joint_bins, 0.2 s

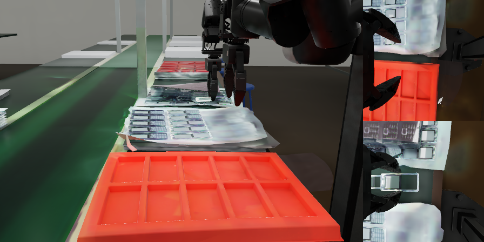R joints -80 -80 107 -113 53 -49 45, 273 -362 59, 0 0 -100, -9 100 0, 54. L joints -45 57 -66 -138 -31 -9 -96, 255 129 156, 0 -1 -100, -10 99 -1, 92. Camera 393 1088 397, 0 -96 -29, -100 -1 1

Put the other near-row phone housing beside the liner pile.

129 129 128 128 128 129 128 111 128 128 128 128 128 128 128 255
